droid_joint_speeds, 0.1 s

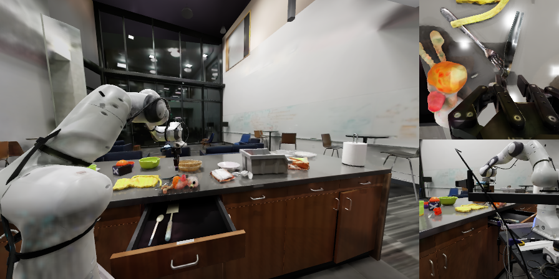R joints 13 38 10 -83 -6 120 80, 668 252 90, -1 0 -100, 84 55 -1, 35. Camera -78 -401 409, 89 44 -11, 45 -90 -1

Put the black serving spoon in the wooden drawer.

[0.03, 0.12, -0.04, -0.07, 0.01, 0.20, 0.49, 0.61]
